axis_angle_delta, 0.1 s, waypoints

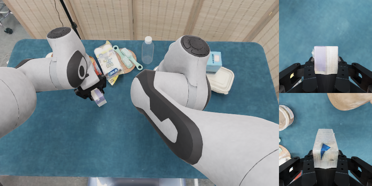R 488 -41 187, -1 23 -97, -100 -5 0, 37. L 505 197 111, -19 -14 -97, -63 78 1, 37. Camera 237 -16 835, 37 4 -93, 9 -100 -1

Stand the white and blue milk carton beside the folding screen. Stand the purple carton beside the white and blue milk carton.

right position: 0.8 2.1 -4.0; rotation: 0.92 -0.25 0.31 0.3; gripper: 0.0
left position: -0.5 -6.1 0.0; rotation: 0.00 -0.02 1.00 17.2; gripper: 0.0
